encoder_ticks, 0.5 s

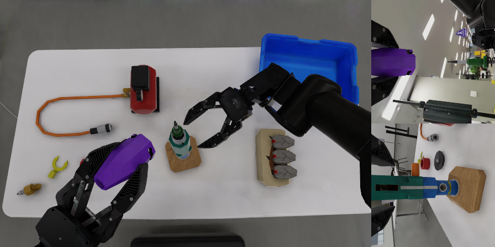R joints 88 -159 -40 -53 96 38 -72, 453 -17 200, -43 75 -50, -87 -50 0, 65. L joints 92 90 57 -152 -136 31 -33, 353 85 483, 75 -61 26, 64 77 0, 44. Camera 302 -1 849, 27 1 -96, 0 -100 -1
3053,239,1588,1449,3136,2486,1229,65,3092,3075,2694,316,500,2400,1668,44

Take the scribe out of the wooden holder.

3057,230,1590,1462,3144,2485,1225,66,3092,3075,2694,316,500,2400,1668,33
